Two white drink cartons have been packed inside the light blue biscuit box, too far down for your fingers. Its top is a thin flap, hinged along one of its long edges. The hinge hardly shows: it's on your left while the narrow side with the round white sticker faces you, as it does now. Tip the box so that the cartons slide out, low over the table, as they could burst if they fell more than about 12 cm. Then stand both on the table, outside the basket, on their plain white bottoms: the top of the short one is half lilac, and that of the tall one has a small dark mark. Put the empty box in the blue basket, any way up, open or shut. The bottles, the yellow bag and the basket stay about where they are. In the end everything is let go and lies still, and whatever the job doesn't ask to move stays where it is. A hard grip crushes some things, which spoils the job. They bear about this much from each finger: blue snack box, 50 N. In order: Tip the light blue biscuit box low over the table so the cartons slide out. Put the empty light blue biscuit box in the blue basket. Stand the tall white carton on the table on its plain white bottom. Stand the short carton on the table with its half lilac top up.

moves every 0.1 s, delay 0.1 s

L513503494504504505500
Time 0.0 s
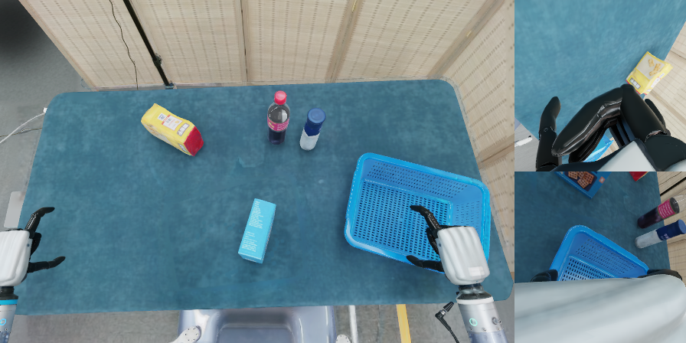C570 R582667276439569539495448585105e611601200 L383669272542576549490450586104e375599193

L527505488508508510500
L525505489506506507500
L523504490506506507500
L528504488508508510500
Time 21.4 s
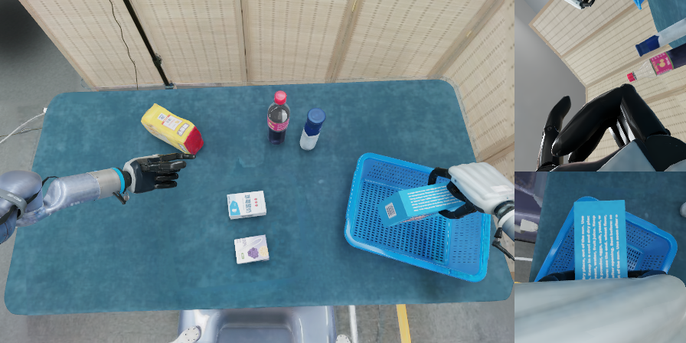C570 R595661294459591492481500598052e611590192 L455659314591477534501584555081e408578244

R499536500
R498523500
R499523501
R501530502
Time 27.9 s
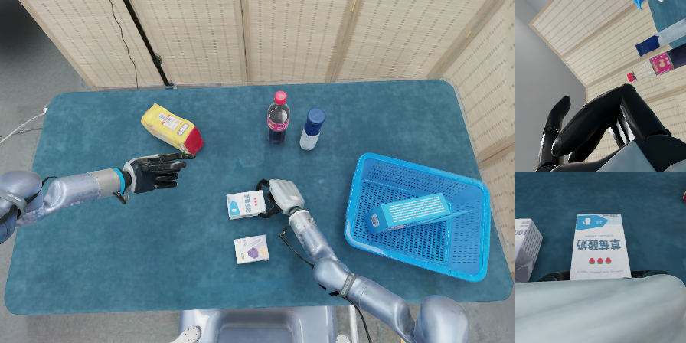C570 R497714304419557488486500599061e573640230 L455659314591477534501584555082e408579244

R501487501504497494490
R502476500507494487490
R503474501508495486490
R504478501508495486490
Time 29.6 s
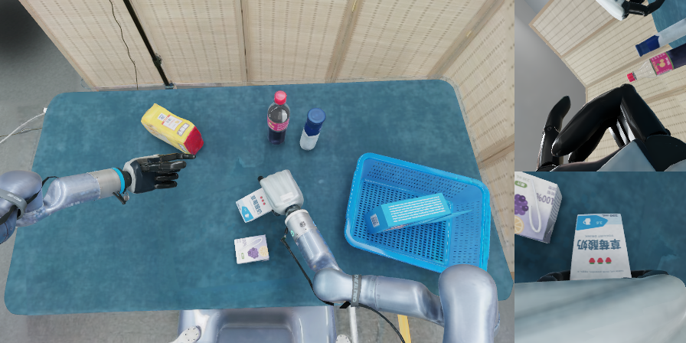C570 R505696303468595500455485588061e576622242 L455659314591477534501584555082e408579244

R510491498508494485490
R511492499509493485490
R510493500509493485490
R511494500509494485490
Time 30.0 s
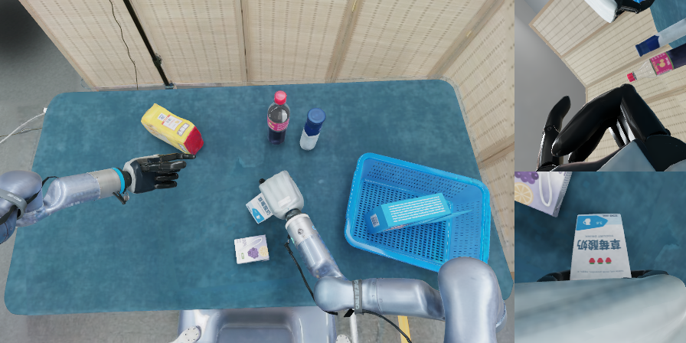C570 R509693302489599511443485581061e575618245 L455659314591477534501584555082e408579244

R509495499509494485490
R509496499509493485490
R507497499508493485490
R507498499508493485490
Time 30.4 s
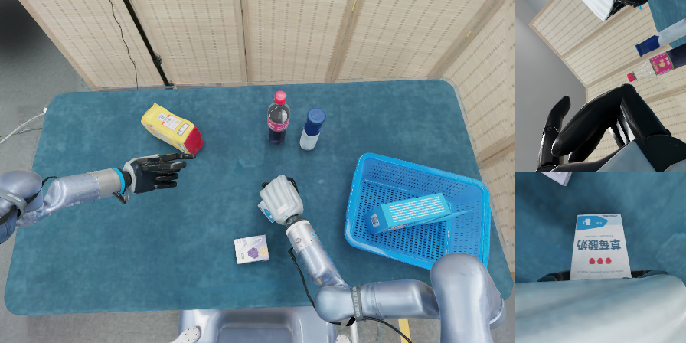C570 R513692302510597524432489573061e573617246 L455659314591477534501584555082e408579244

R506499499509493486490
R505501498509493485490
R503502499509493485490e486503505
R502502501509493485490
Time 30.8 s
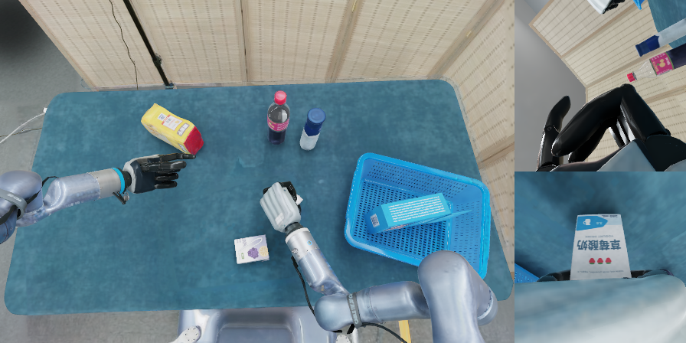C570 R516692301526589538424495565061e570618247 L455659314591477534501584555082e408579244

R501506501507495488490
R500511500504497493490
R500507500502498497535
R500502501501499499535
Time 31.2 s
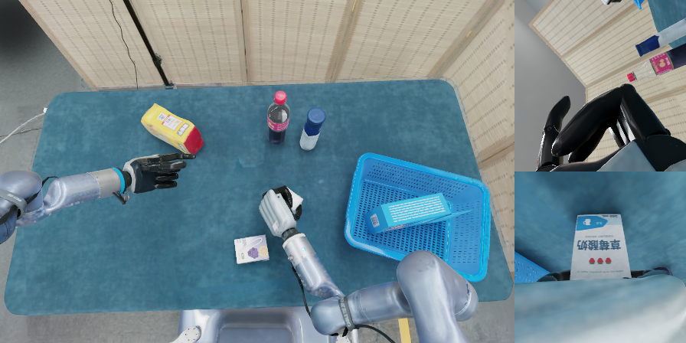C570 R516695302534582545420500560061e566620248 L455659314591477534501584555082e408579244

R500500500501500499523
R501500500500500500507
R494484491
R488466483
